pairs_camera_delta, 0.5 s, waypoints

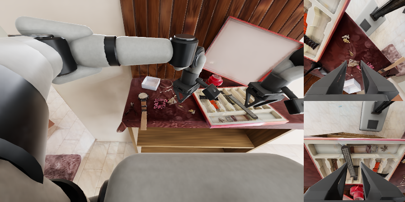R 401 15 411, 0 70 72, -100 5 -5, 34. L 134 -12 441, 0 70 71, -74 48 -47, 37. Base. Camera 374, 1 -70 -72

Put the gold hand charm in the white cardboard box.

R: position x=+1 y=+0 z=-1 rotation rx=-0.1 ry=+0.0 rz=+0.1 grip=+1 | L: position x=+44 y=+37 z=+16 rotation rx=+0.0 ry=+1.3 rz=+1.8 grip=+1
